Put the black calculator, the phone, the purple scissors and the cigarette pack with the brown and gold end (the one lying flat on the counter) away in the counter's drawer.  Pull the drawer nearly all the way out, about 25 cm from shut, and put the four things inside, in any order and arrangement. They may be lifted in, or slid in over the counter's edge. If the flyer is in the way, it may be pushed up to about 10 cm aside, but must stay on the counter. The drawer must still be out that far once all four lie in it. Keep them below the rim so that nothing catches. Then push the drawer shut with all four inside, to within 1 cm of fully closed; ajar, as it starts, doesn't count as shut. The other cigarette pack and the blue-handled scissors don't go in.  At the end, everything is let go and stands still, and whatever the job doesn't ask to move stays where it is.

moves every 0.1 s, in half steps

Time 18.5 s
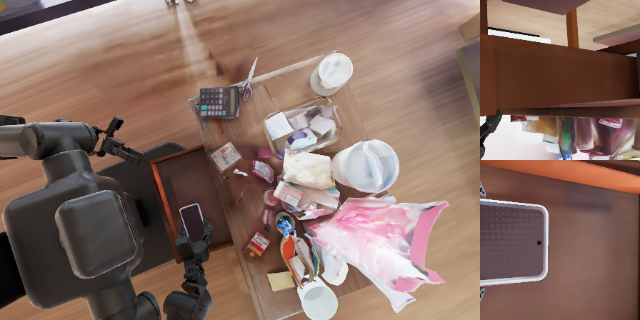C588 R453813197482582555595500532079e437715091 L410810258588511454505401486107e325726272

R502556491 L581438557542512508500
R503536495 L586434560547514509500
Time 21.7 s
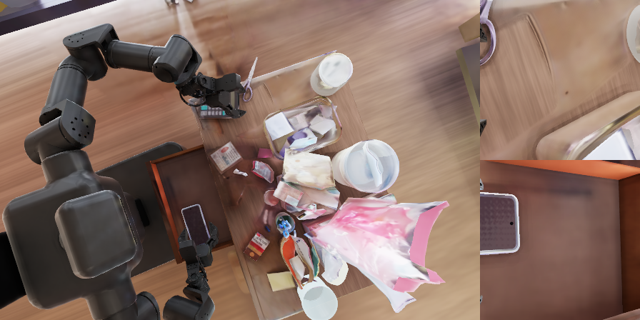C588 R461797198486581557597500524090e436710088 L505782312557582501502500400067e389726331

R618452482506540498500 L544540502499500498493
R637462468505546496500 L508548500
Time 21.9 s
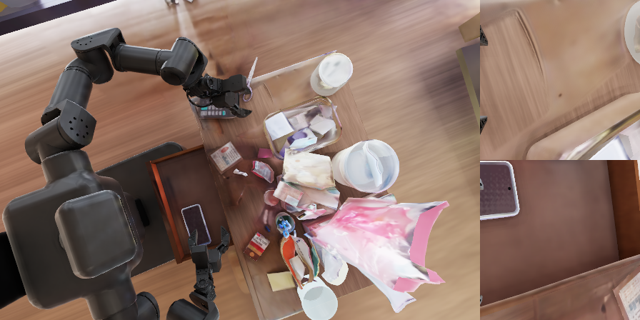C588 R473793196495580560600500509090e431711089 L509786312558582502502500400063e392728329

R637462468505546496500 L491542497
R635466454505552496500 L475526499
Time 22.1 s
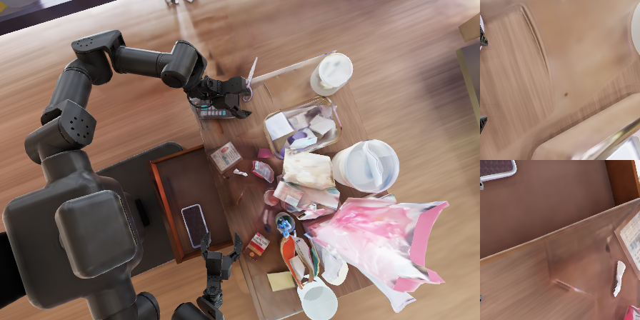C588 R486789192506579561600500491090e426715091 L507790312558582501502500400063e390729329

R631466443509558495500 L463512502e467498501
R614476427510562497492 L460500507
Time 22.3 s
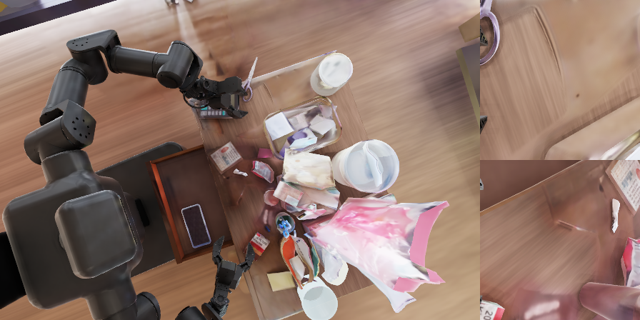C588 R499787186519577561595499470089e420719095 L504790313558582501502500400063e386728330

R599482417508564498492 L455500509
R568490434506548498491 L453502510
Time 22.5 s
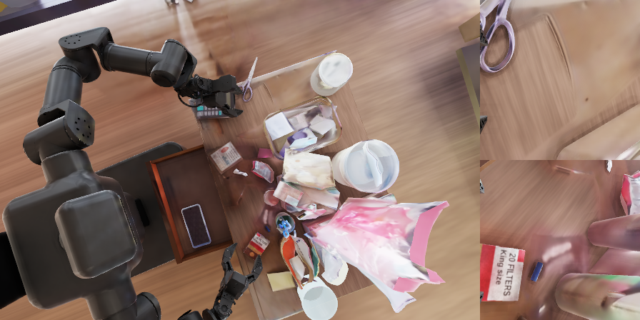C588 R507785178532576557587500451084e414724099 L499790314558582502503500400063e382726331

R546490457505532496495 L452502508
R525496478502516499500 L456502507
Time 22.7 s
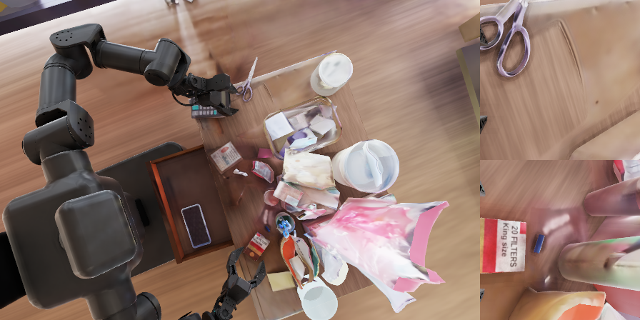C588 R511785175538574555582500443081e411726101 L495790315558582502503500400063e377723332

R508498493 L460502506
R504498499 L478502502
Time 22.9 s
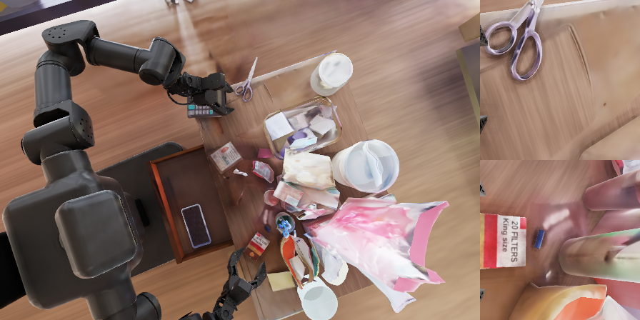C588 R511785174538575555581500442081e411727102 L492790316558582502503500400063e375720333

L492502500
hold
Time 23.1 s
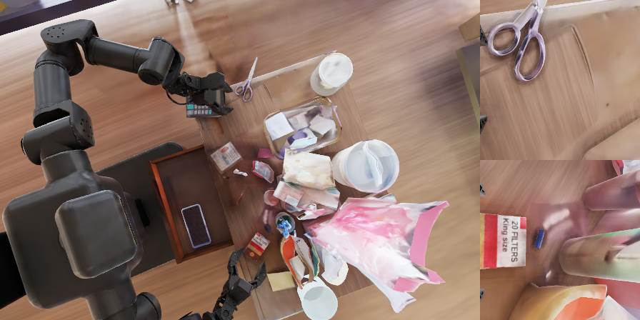C588 R511785174538575555582500442081e411727102 L491790316558582502503500400063e374720333

hold
R506512507 L508484498
R511524516499502498500 L514470498
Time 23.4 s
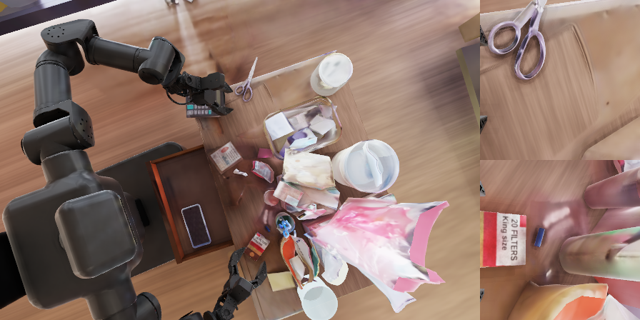C588 R512786175539575554581500442081e412728102 L492789315557582501502500400063e375719333

R512534526 L510448505499498496500
R513538531 L497436511494496495500
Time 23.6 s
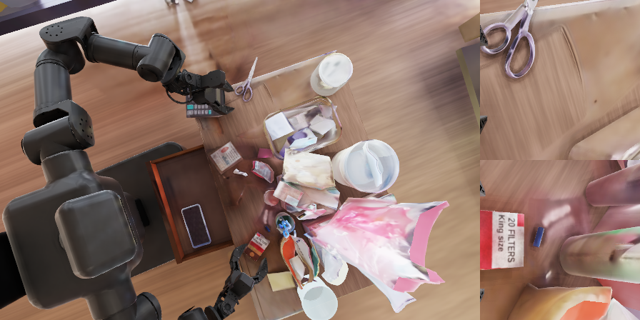C588 R514790177540575554581499441081e414730103 L492783315558582500503498400063e374717334

R514532525 L484458523491494492500
R509522518 L477484528489490491500
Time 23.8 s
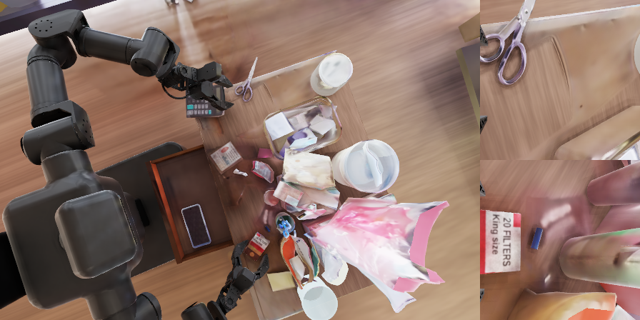C588 R515793179539575554581500441081e416731104 L491779318561579499506494400063e370712336

R505510509502500499462 L466504525488490493500
R501502504502500499462 L466504525485492492500
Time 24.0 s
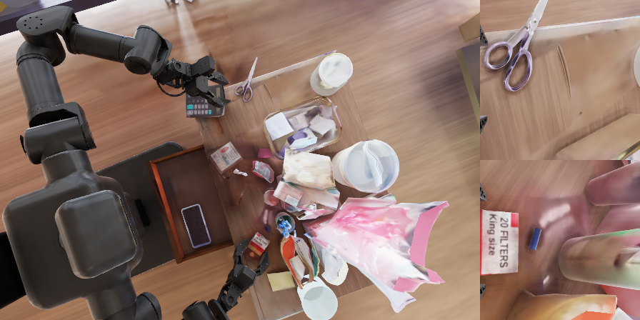C588 R515793180540574554581500441065e416732104 L488779320564577496509488401063e365709335

R501502502500502500470 L449506540477486486500e413544444
R500502500500502500486 L435504557467478480500e394570415
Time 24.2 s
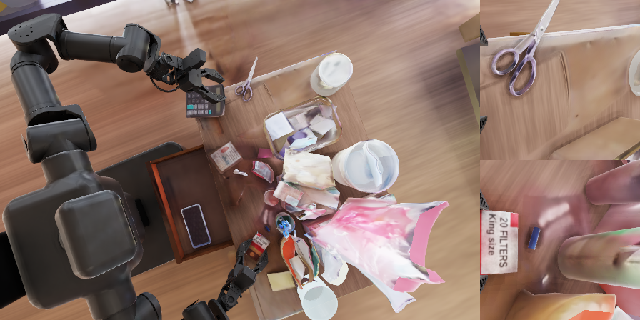C588 R516793180540574554581500441058e416732104 L483779324569572492512477403063e356714329

R500502500501500502486 L416508575460470476500
R498502501501500502486 L412504584456466471500
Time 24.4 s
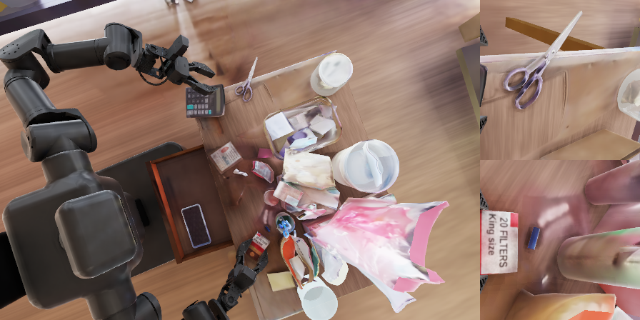C588 R516793180540574554581500441058e417732105 L475778331577563488518460410063e346720318

L411510574454466472500
L418514562457468473500
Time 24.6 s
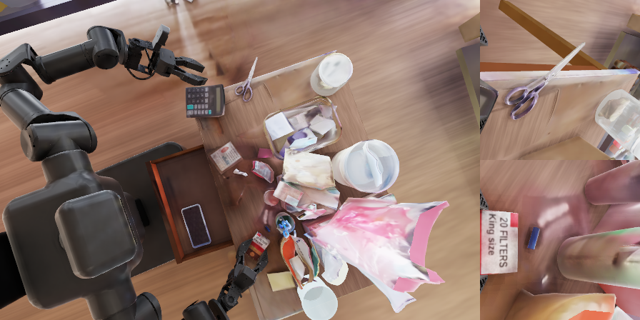C588 R516793180540574554581500441058e417732105 L466779337585552487523443421063e339723309

L428520538457468473500
L435524519454468472500
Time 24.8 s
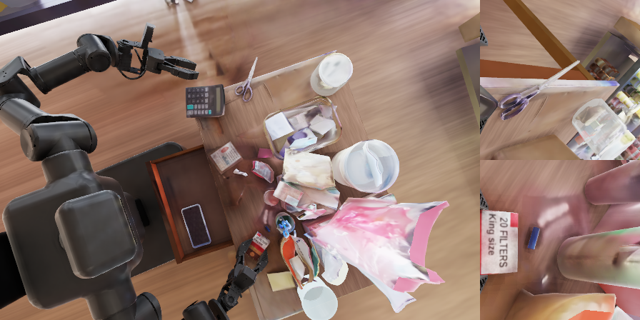C588 R516793180540574554581500441058e417732105 L460780340591540490524429434063e336727301

L444530494454470470500
L450536479454470472500e493548406
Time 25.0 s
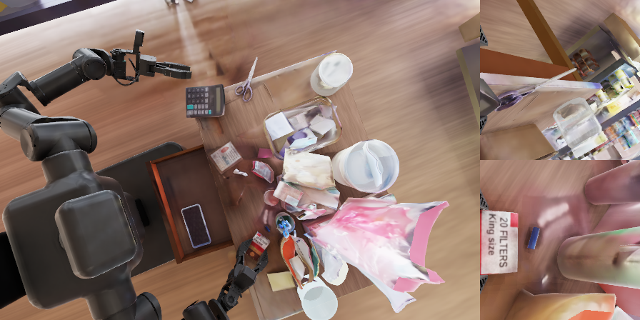C588 R516793180540574554581500441058e417732105 L454783339596528494522416450063e334731292

L460538462452470472495e502548399
L466536454454470470495
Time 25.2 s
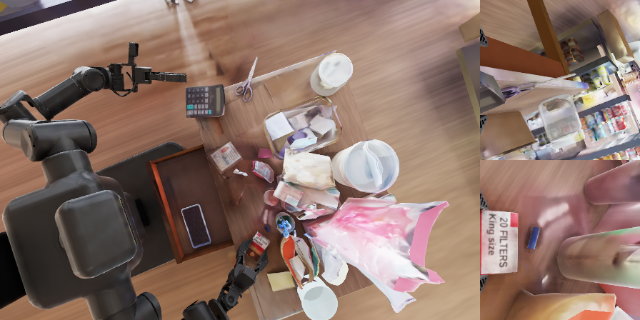C588 R516793180540574554581500441058e417732105 L450786336598520499518409464062e334735284

L466538448454470470495
L468540449454470472500
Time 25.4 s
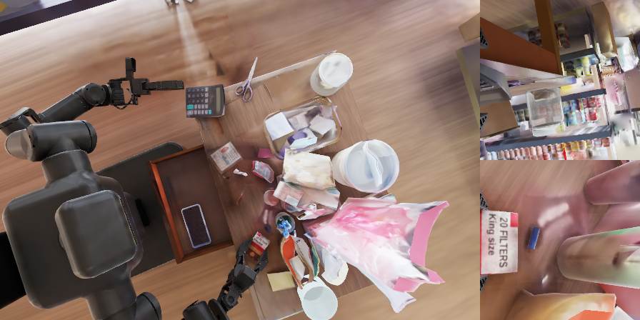C588 R516793180540574554581500441058e417732105 L446791329599507510508401486058e335738273

L476532461467478479500
L484522473479486485500e498498486
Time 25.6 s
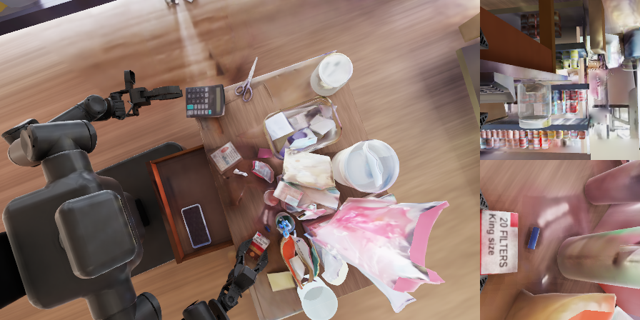C588 R516793180540574554581500441058e417732105 L444793326599501517501400497058e336740268

L493508490490494493500e492492507
L497510488
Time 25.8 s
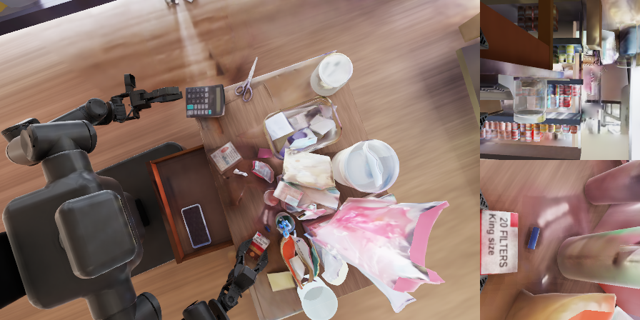C588 R516793180540574554581500441058e417732105 L443794325598499518499400500057e336739268

hold
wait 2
R493480496 L518498503501500502495
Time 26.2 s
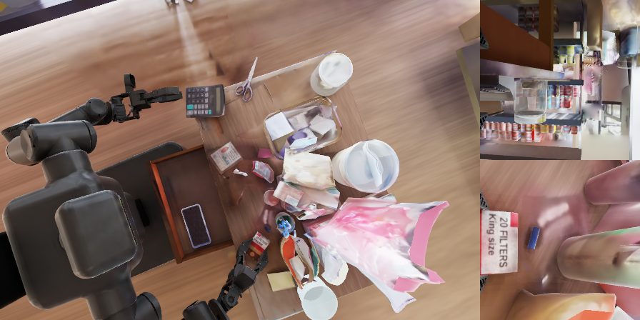C588 R515793180539574554581501441058e416732104 L444795325598500518500400500057e336739268

R486462494 L538496508501500502495
R466458504499498496490 L547492511501500498495
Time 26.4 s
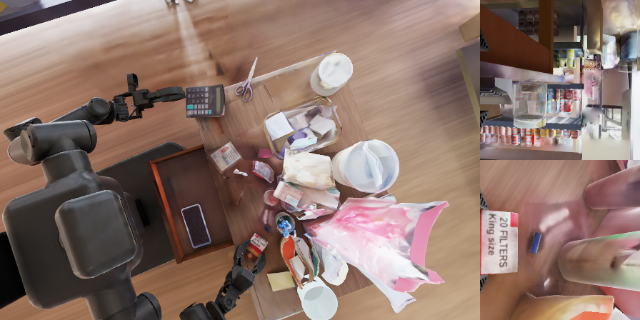C588 R512790180539575554581501441058e414731104 L447794325598501518501400500054e337740269

R446464516501496496490 L547494509e513510530
R412484532502492499490 L540496509e508504533
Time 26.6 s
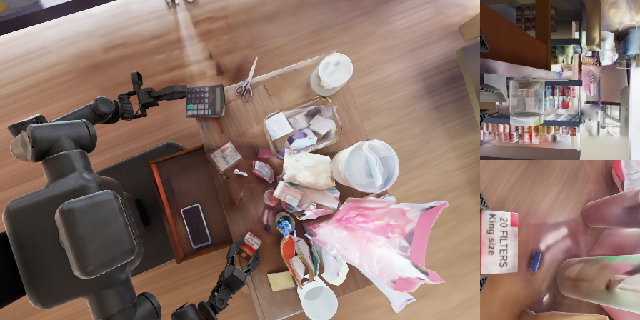C588 R506787182538574555582500442058e409728104 L452794327598500518500400500052e338742272

R392496542499492498490 L538500501
R373502550500490500490 L523498501500500500460
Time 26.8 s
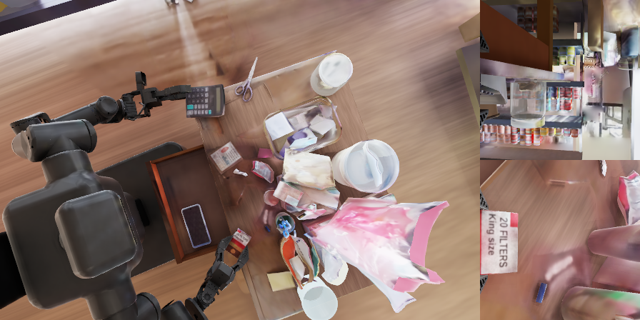C588 R495787186538575555583499444058e402722103 L455794327598500518500400500047e339742273

R366502554502490501490 L509496503500498500460
R372504552502490501490 L501498504500498500463e495492518
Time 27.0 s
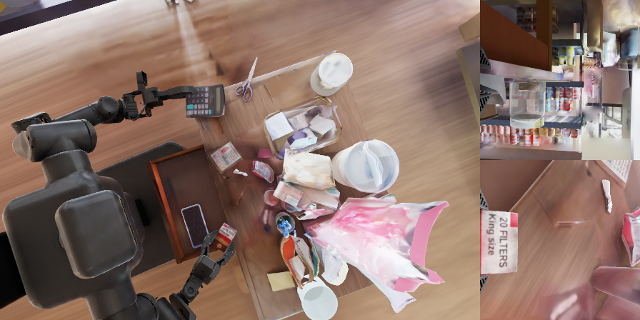C588 R482788191537574556585499447058e396715101 L455794327598500519500400500021e339742274

R373504552503490503490 L501498502499500498482e494492523
R409518537501492504490 L501502496500502500488
